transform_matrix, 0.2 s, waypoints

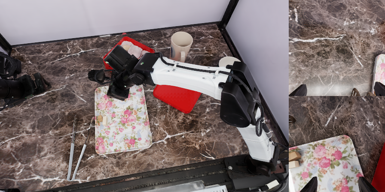R 348 67 103, 27 51 -81, 95 -30 13, 58. L 359 331 141, 44 -21 -88, 14 -95 29, 95. Camera -35 4 716, 48 -8 -88, -16 -99 0
right matrix: 0.176 0.946 0.273 0.348 0.806 -0.297 0.511 0.067 0.565 0.130 -0.815 0.103; gripper: 0.058
left matrix: 0.889 0.143 0.436 0.359 0.253 -0.945 -0.206 0.331 0.382 0.294 -0.876 0.141; gripper: 0.095

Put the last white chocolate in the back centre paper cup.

right matrix: 0.127 0.986 0.111 0.283 0.872 -0.164 0.460 0.080 0.472 0.039 -0.881 0.082; gripper: 0.059
left matrix: 0.889 0.143 0.436 0.359 0.253 -0.945 -0.206 0.331 0.382 0.293 -0.876 0.141
